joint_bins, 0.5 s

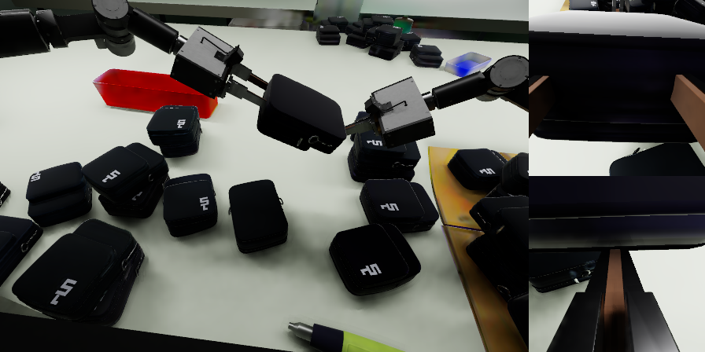R joints -10 59 19 -83 118 58 -49, 610 -113 260, 3 85 -53, 100 0 6, 0. L joints -21 64 16 -82 23 -43 -122, 605 66 349, 3 -87 -50, -100 -3 0, 61. Torso joints 474. Base. Head 6 47. Camera 132 8 612, 68 8 -73, 11 -99 0

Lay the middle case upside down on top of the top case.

146 129 109 114 106 121 172 0 125 141 136 154 128 92 141 210 128 128 128 131 128 128
